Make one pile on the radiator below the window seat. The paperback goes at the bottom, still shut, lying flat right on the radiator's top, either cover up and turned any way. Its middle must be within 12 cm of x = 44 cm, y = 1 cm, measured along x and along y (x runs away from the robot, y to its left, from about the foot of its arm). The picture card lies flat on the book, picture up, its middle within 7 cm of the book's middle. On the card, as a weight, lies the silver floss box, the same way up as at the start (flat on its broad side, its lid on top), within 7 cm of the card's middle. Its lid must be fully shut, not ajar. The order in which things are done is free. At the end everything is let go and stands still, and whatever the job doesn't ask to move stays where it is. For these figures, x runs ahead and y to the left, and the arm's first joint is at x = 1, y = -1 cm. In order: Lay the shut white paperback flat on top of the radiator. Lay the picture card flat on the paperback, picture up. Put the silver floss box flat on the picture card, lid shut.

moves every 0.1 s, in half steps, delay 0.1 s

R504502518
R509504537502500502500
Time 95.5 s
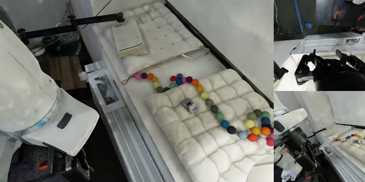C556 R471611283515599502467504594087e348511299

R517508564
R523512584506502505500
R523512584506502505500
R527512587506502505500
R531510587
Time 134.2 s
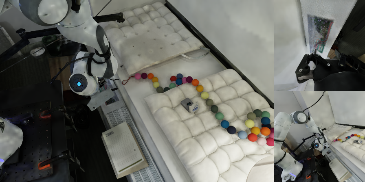C556 R443722408499585552419530449079e436557361

R510534499
R508532497
R508530497
R506528497
R506528497
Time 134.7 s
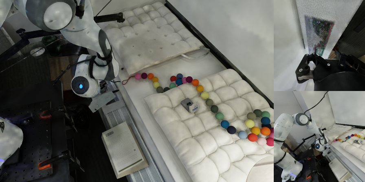C556 R443726408499586552419530449079e438561362

R506522499
R508518499
R508514499
R506514497
R506514497
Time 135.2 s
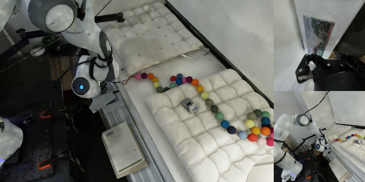C556 R443728408499586551419530449080e438562363

R506514497
R504512496
R504512496
R504512496
R504512496
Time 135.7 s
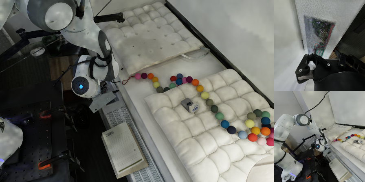C556 R444728408500586551420530449080e437562363

R504512496
R504512496
R504512496
R504512496
R501510494
R495508492
R489504489
R485502487
R483502486
R479502484
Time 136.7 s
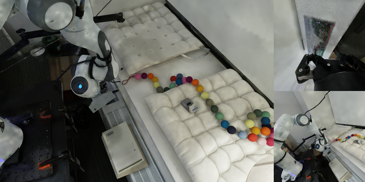C556 R444728408501586551420531449080e437562364

R479502484
R477502484
R475502482
R473502482
R472500481
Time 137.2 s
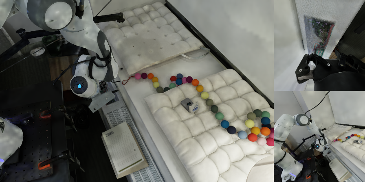C556 R444728408502586550420531449080e436562364

R472500479
R470500479
R468500479
R468500477
R468500477
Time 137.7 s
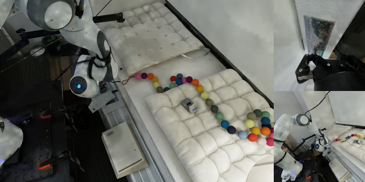C556 R443728408502586550420531449080e436562364

R466500477e483490513
R466500477e483490515
R464500477
R464500477
R464500477
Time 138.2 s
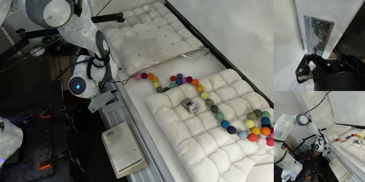C556 R443728408502586551421532449080e435562365

R464500477
R464500477
R464500477
R466500477
R466500477
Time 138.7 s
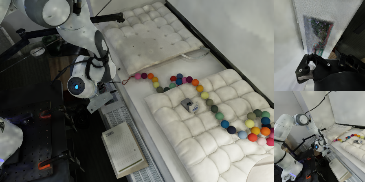C556 R441728407502586551420532449080e435561365

R466500477
R466500477
R466500477
R466502477
R468502477e483492515
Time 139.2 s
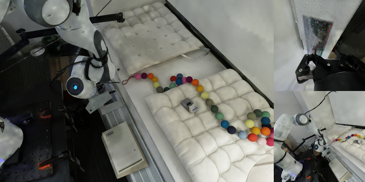C556 R440728407502586551420532449080e434561366

R468502477e481492514
R466500475
R464500475
R464500475
R466500477
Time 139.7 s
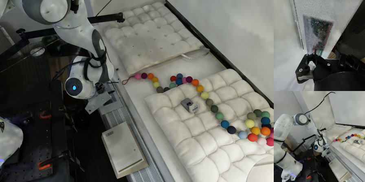C556 R439728406502586551421532448080e433561367

R466500477
R466500477
R466500477
R466500477
R466500477
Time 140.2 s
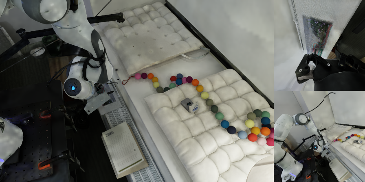C556 R438728406502586551420532449080e432561367

R466500475
R468500477e483492513
R470500477e483494513
R472500477
R472500479
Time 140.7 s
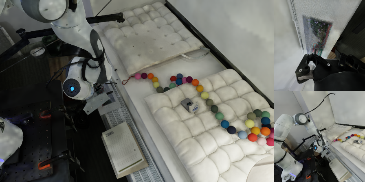C556 R438728406502586551421533448080e432560368

R472500479499502506500
R472500479499502506500
R472500479499504506500
R472500479499504506500
R472500479499502506500
R472500479499502506500
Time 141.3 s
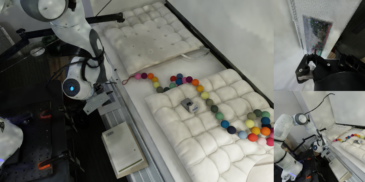C556 R437728406503586550421533448080e431560368

R472500479499502506500
R472500479499502506500
R472500479499502506500
R481500486499502506500
R489500491499502506500
R492494495499502506500
R496488498499502506500
R496470498503502506505
R496454498505502506505
R505446488517504512506
R516442479527504514500
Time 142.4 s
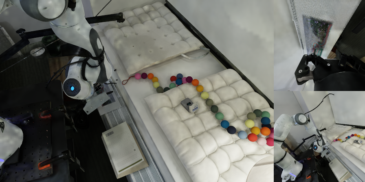C556 R437727406501586551420532448085e432560367

R527446470537506517500
R533456463541508518500
R527478470535508515500
R518498481527508512500
R502516498517504510500
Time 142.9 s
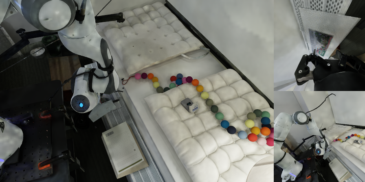C556 R445724400498575566417535457087e441560358

R493528511511502509500
R490522517507500507500
R493512515507500507500
R493500513507498507500
R493494513505498506500
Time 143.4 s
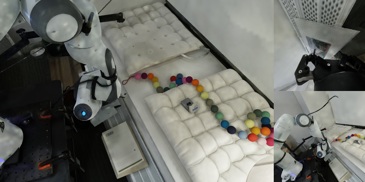C556 R445728400497574567416535458087e444564356

R489492509505500506465
R486490505505500506465
R482490500504500504468
R472496496501500506477
R468500493499500508476
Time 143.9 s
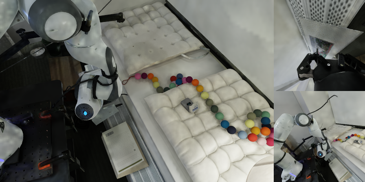C556 R447725401498572570416537459062e444563355

R471500491499500508480
R473498492497500508460
R475496492497500506460
R476492494497500506460
R476488494497500506460
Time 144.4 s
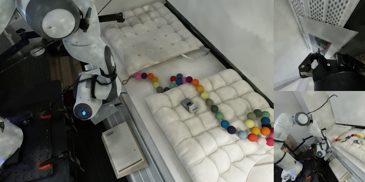C556 R446723401498572570416537459053e443561355

R478482494497500506460
R478476494497500506460
R482464496497500506460
R486454497497500506460e492454479
R488436497500500504460e488440475
